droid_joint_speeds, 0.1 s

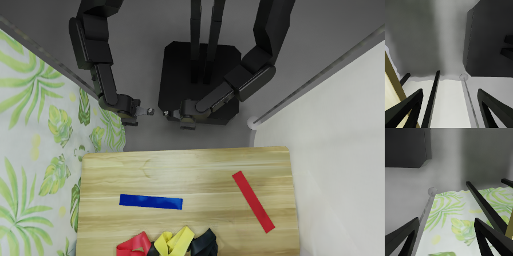R joints -22 37 37 -75 -6 68 51, 460 -293 71, 0 0 -100, 100 2 0, 73. L joints 28 -1 -54 65 16 -41 -79, 456 -42 71, 1 0 -100, -100 -2 -1, 73. Torso joints 0. Base. Camera 678 -6 1028, -19 -2 -98, -8 100 0

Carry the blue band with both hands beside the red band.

[0.00, 0.00, 0.00, 0.00, 0.00, 0.00, 0.00, 0.26, 0.00, 0.00, 0.00, 0.00, 0.00, 0.00, 0.00, 0.26, 0.000, 0.048, 0.000, 0.00]
